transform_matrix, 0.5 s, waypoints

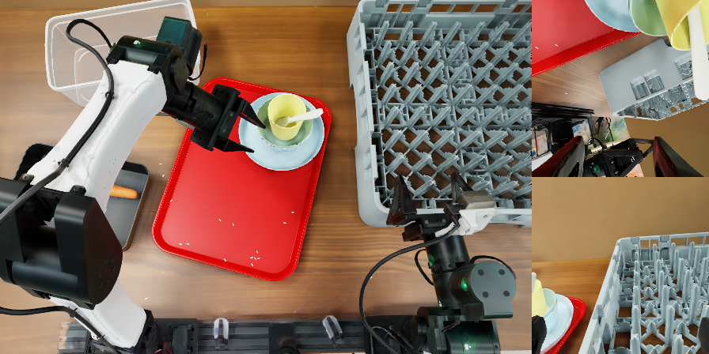R 244 -239 193, 100 8 -5, 8 -99 -11, 94. L 331 46 185, -12 -71 -69, 84 -45 31, 42. Camera 61 27 789, 31 0 -95, -1 -100 0
right matrix: 0.055 0.077 0.995 0.244 -0.106 -0.991 0.083 -0.239 0.993 -0.110 -0.047 0.193; gripper: 0.094
left matrix: 0.533 0.837 -0.122 0.331 0.542 -0.448 -0.711 0.046 -0.650 0.313 -0.693 0.185; gripper: 0.042

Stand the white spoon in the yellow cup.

right matrix: 0.054 0.077 0.996 0.244 -0.106 -0.991 0.083 -0.239 0.993 -0.110 -0.045 0.193; gripper: 0.095
left matrix: 0.630 0.774 -0.067 0.318 0.544 -0.501 -0.673 0.060 -0.554 0.388 -0.736 0.202; gripper: 0.045
